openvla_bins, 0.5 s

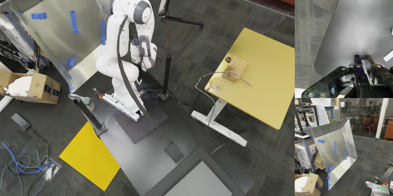R -69 -203 1519, 1 46 89, -46 79 -40, 13. Camera 1280, -1 -46 -89

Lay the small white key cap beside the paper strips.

127 127 126 128 128 128 94
